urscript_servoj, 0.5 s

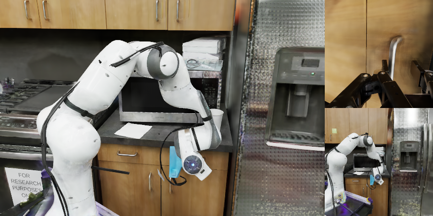R joints -14 45 0 -118 129 127 -77, 644 -39 -83, 78 44 -45, 38 23 89, 40. Camera -383 -598 608, 76 55 -35, 59 -81 0
servoj([-0.2431, 0.7807, -0.0085, -2.0653, 2.2529, 2.2221, -1.3361])
rq_move(140)

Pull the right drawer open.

servoj([-0.2274, 0.8156, -0.0141, -2.0309, 2.2956, 2.2490, -1.3211])
rq_move(141)
